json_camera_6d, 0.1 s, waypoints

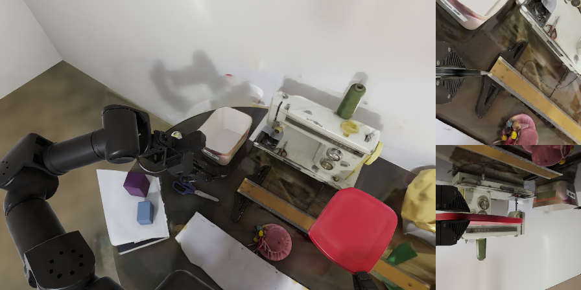R 357 331 613, -10 -82 57, -2 -57 -82, 11. L -29 105 821, 55 42 73, 4 85 -52, 11. Camera 899, -1 -54 -84
{"right": {"position": [0.357, 0.331, 0.613], "rotation": [-0.995, 0.090, -0.043, -0.016, -0.571, -0.821], "gripper": 0.011}, "left": {"position": [-0.029, 0.105, 0.821], "rotation": [0.836, -0.316, -0.448, 0.044, 0.853, -0.520], "gripper": 0.011}}

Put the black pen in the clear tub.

{"right": {"position": [0.356, 0.331, 0.613], "rotation": [-0.994, 0.096, -0.047, -0.016, -0.572, -0.820], "gripper": 0.000}, "left": {"position": [-0.018, 0.074, 0.834], "rotation": [0.824, -0.416, -0.386, 0.174, 0.833, -0.525], "gripper": 0.000}}
